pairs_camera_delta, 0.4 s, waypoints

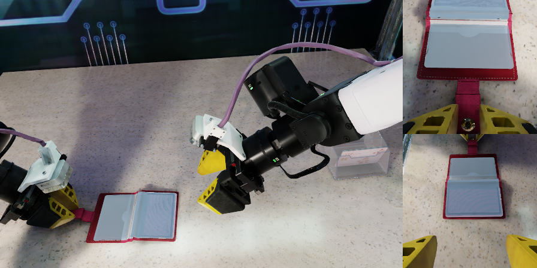R 6 81 530, -76 50 41, -1 -65 76, 61. L -229 134 581, 73 52 45, 0 65 -76, 20. Camera 495, -4 -75 -66

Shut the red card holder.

R: position x=-16 y=+9 z=+14 rotation rx=+1.4 ry=-2.5 rz=+2.3 grip=-1 | L: position x=+1 y=-12 z=-13 rotation rx=+0.2 ry=+4.4 rz=-4.5 grip=-6
